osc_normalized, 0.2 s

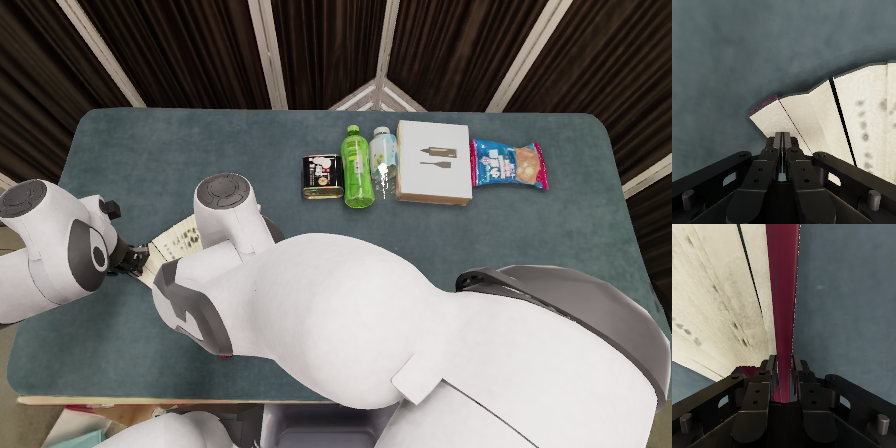R 316 206 67, -16 16 -97, -10 -98 -14, 15. L 336 437 30, -5 -2 -100, 41 -91 0, 1. Camera 147 -4 846, 37 1 -93, 6 -100 1

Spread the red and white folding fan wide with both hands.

[-0.037, -0.103, 0.016, -0.004, -0.007, -0.222, 1.00, 0.000, 0.000, 0.000, 0.000, 0.000, 0.000, 1.00]
